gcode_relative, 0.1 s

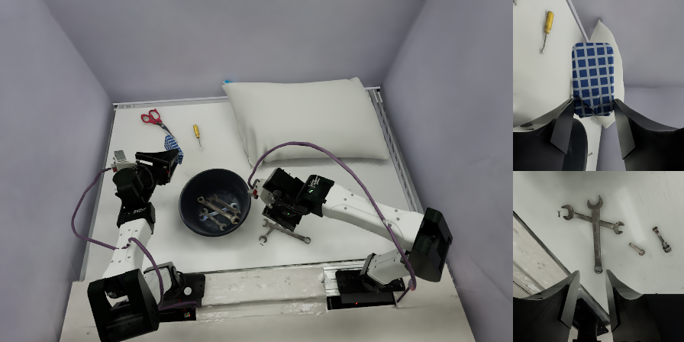R 166 -51 130, 14 29 -95, 89 -46 -1, 35. L 359 294 194, 96 -17 -23, 18 -26 95, 51. Camera -111 41 969, 47 -1 -88, -3 -100 -1

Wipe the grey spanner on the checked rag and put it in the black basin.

T1 G91 G1 X-1.3 Y-3.8 Z-6.3 A0.2 B-0.1 C0.4 S35.3
T2 G91 G1 X0.0 Y0.0 Z0.0 A0.0 B0.0 C0.0 S11.6
